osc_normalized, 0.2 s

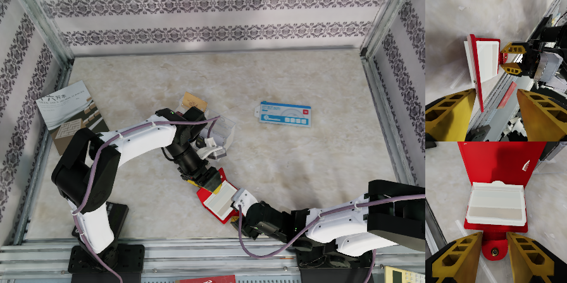R 119 -61 16, 46 55 -69, 77 -64 1, 37. L 171 25 92, -46 -48 -75, -49 -56 67, 61. Camera -159 -12 942, 49 2 -87, -1 -100 -4

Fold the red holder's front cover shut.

[0.000, 0.000, 0.000, 0.000, 0.000, 0.000, 0.43, 0.002, 0.000, -0.003, -0.001, 0.005, -0.002, -0.30]
